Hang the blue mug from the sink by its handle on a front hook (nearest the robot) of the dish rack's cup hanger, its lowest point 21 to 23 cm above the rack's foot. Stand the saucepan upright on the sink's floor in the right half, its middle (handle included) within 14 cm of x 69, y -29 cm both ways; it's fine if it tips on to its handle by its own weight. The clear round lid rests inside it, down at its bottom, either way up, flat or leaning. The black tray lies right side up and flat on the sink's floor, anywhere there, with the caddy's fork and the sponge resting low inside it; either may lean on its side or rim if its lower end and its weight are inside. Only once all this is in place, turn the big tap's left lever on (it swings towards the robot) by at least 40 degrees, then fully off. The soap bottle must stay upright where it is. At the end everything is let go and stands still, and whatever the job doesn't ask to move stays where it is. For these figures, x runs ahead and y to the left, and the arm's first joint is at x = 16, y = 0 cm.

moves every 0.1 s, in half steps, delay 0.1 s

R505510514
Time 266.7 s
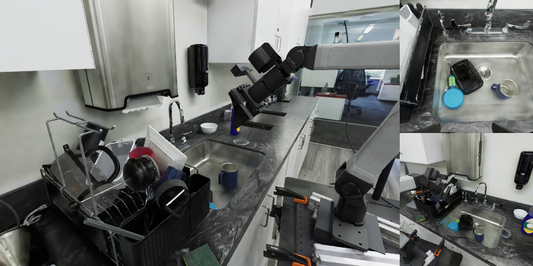C520 R533552400438564544558500581074

R507520528498500498500
R519546561494500492490
R528576585489496485490
R531598601487494481491
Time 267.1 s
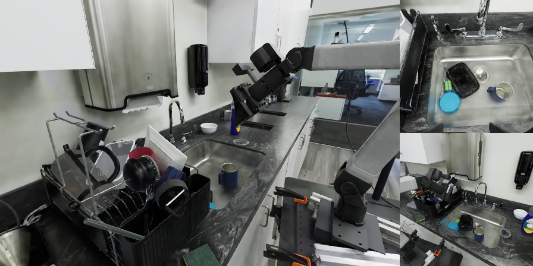C520 R535553407438563547561501579064

R531602599485490481495
R527598597487486485490
R525592599489486487500
R521588601491486488491
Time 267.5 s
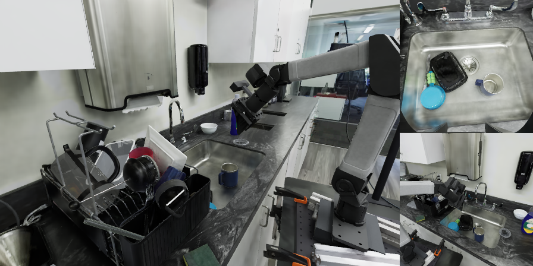C520 R541569425445572542562501578051

R521590599491488488500
R519598595491488488500
R519604593489490489500
R519610589489490489500
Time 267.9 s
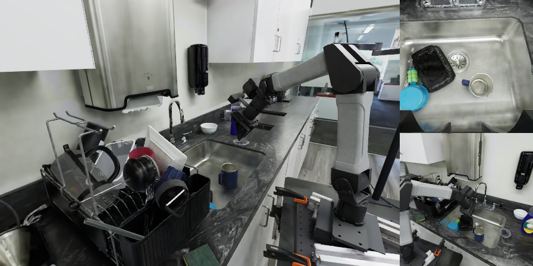C520 R545582442449577537560502580044

R519614589491492490500
R518614585491492490500
R518614581491494490500
R518602569491494490500
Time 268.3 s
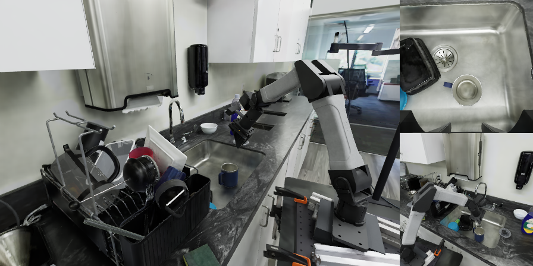C520 R547599458452581533559502580044

R517592557491494490500
R514568537492496492500
R513552523494496494500
R510538507494496496500
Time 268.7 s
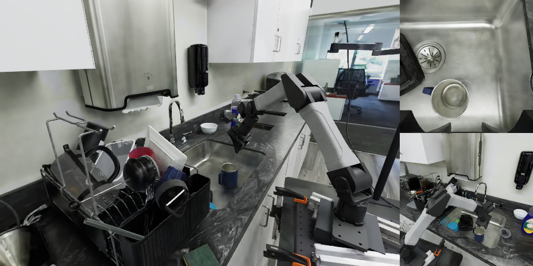C520 R548610468455584531558502581044

R510530499494498496500
R512530493494498496500
R512532491494498496500
R511532489492498496500
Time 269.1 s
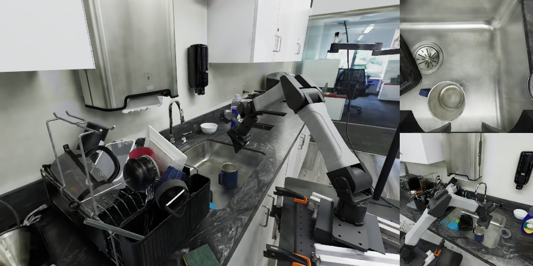C520 R548610469455583531558501582044

R511532489492498496500
R512528491494500498500
R508518494
R504508496
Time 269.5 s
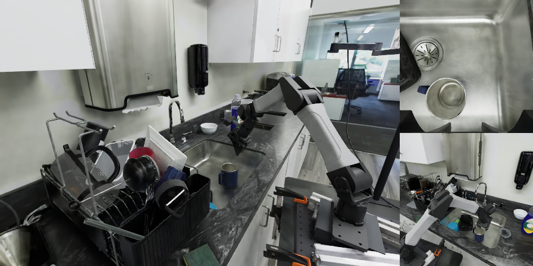C520 R550613469456585529558502582044

R500506494
R500506494
R500506494
R502506492
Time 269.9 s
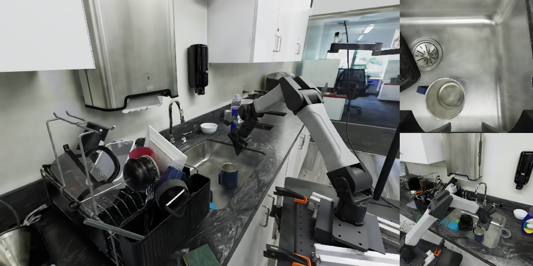C520 R550613469455584529558502582044

R502506494
R500504496
hold
hold
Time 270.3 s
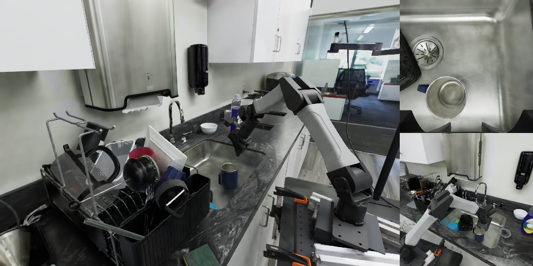C520 R550614468455585528558503582044

R490510507
R481524513
R467544522500498500494
R456556532500498500494
R452550535504498500494
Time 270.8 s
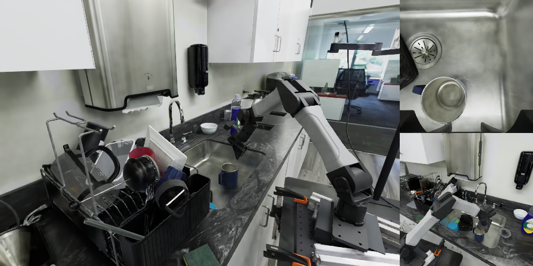C520 R549621469456586527557504582038

R452544531
R463538524
R475538521506502502500
R485532517
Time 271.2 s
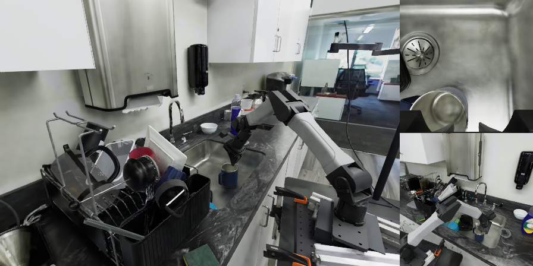C520 R544631472455586526556504583035

R487524513
R487508513
R489498513
R489492513
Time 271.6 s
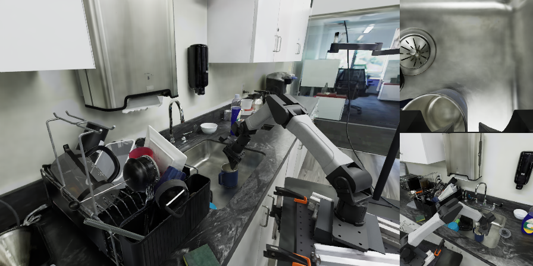C520 R544636472455585526556504583035

R487492513
R487492513
R489492513
R489492511
R490494507
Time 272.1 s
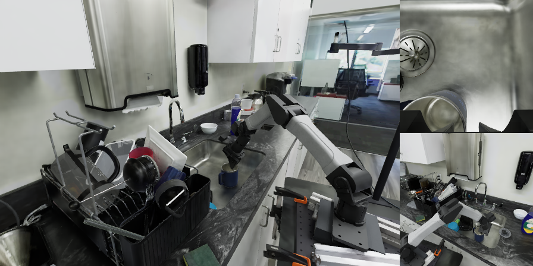C520 R544636473455585527556504583035

R492496504
hold
hold
hold
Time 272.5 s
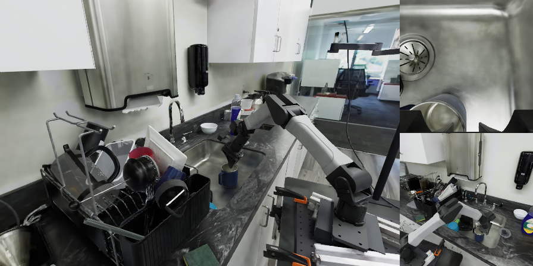C520 R542635474455585528557503582035

hold
R502502498498500500464
R502500500498500500464
R502500500498500500480
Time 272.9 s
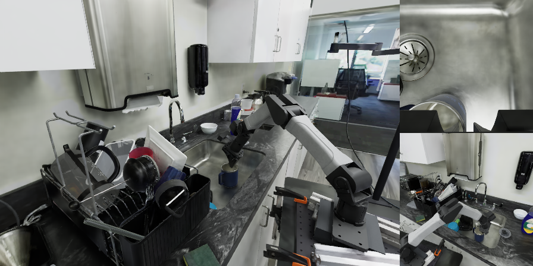C520 R542635474455585528557503582012

hold
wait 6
R500482494
R498462492
R497426488498498502496
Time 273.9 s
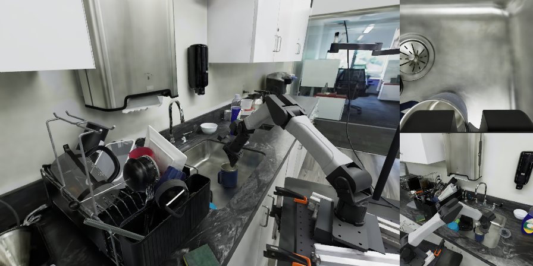C520 R543635474456585527557503582004

R497390488498498506496
R487354487503498510496
R474322493509496518496
R463300482511496523496
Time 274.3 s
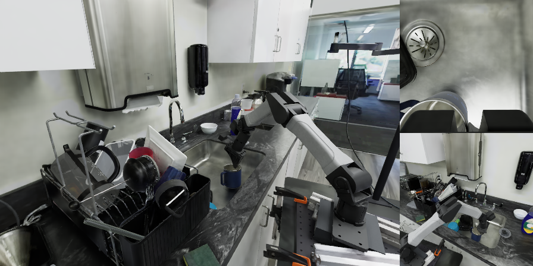C520 R545630466459590517557510582004

R458300464507494528496
R455314436499494528496
R453332412493492526496
R451344398489492527496
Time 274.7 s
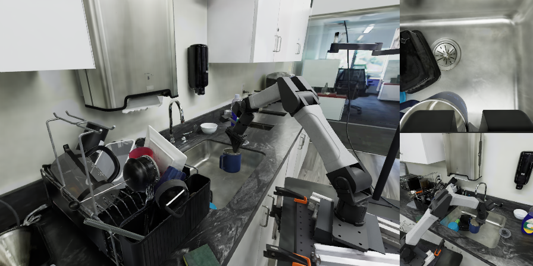C520 R542606461452586516554515583004

R450346394489492527496
R448348393489492529496
R450350388489494529496
R448358379489494529496
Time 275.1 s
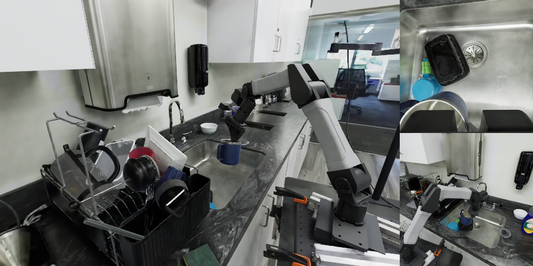C520 R537588446445584507549526583004

R447368371489494529496
R447378363487496527496
R448386356485496525496
R450392352483496525496
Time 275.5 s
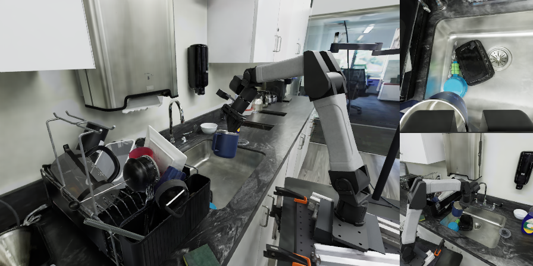C520 R529573428438579500544534584004

R450394350483496525496
R452396348481498525496
R456398348479498523496
R454402348479498523496
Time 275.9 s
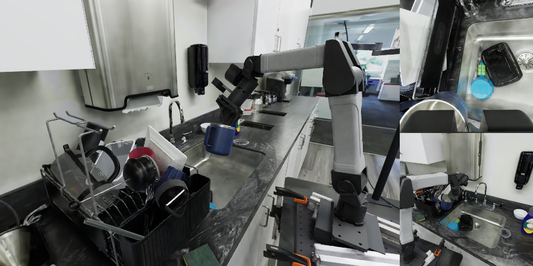C520 R521561408433574493537541583004

R452406352479498523496
R446416355477500521496
R441422359477500521496
R431434365475500519496
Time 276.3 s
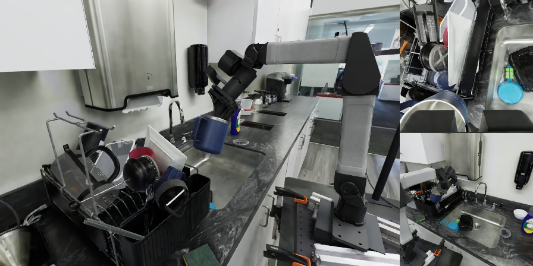C520 R511550387428568486531549582004

R425442372475500517496
R420454380477502515496
R410462387477502515496
R406472393479504513496
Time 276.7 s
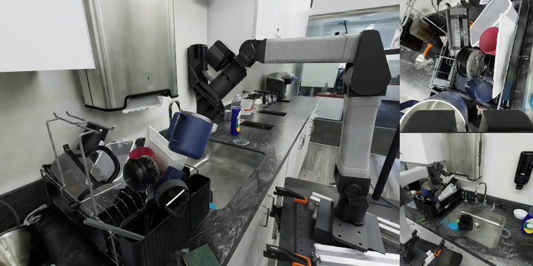C520 R496545367423560478523558579004

R407478399480504509496
R421474410484506509496
R432468421489508511496
R453462444493508510496
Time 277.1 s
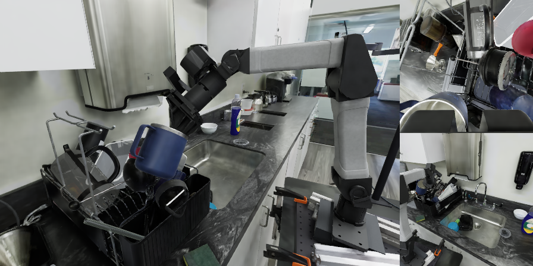C520 R481549351424558473521563575004

R466458462495508512496
R479454479495506512496
R485452489495504514496
R489450491495502514496
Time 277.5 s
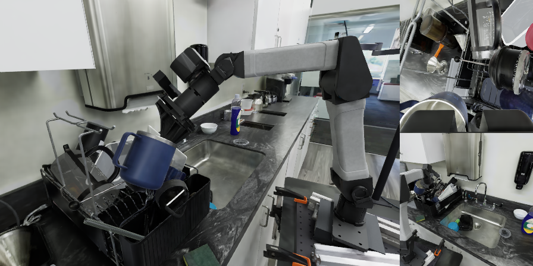C520 R477551346423559475524563574004

R491452490495502514496
R493452490495500514496
R493452490497500514496
R497456490497500510496
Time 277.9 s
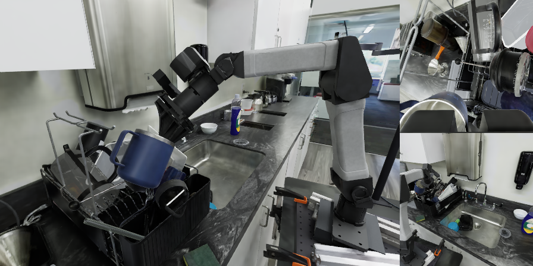C520 R476550346422558475524564573004

R501462490497498510496
R503470490498498508496
R508478492
R508480494
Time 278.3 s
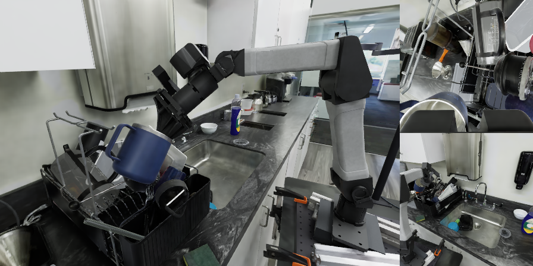C520 R475547345421555475522565572004

R508482498
R506488500
R504496500
R500504502
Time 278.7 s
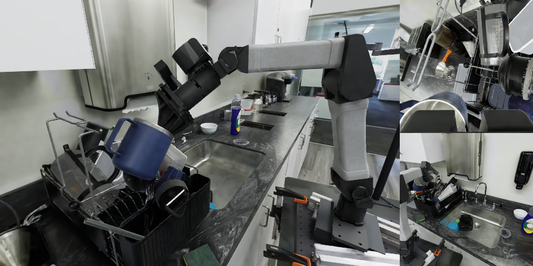C520 R476544344419553474520566573004

R500508502
R500508502
R500508502
R500508502
R500506502
R500506502
R500506502
R498506502
R498506502
R492506506500498500496
R485508511500496502496
R477510515500492504496
R467512518500490506496
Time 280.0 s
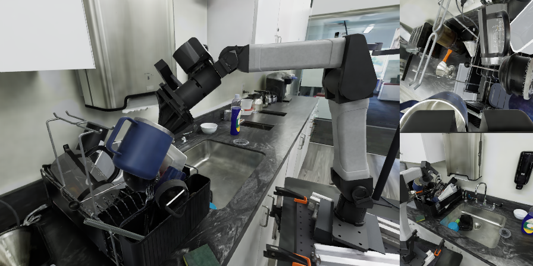C520 R476544344420553473519566573004

R465516522500490506496
R469518524502492504496
R477516517
R483512513
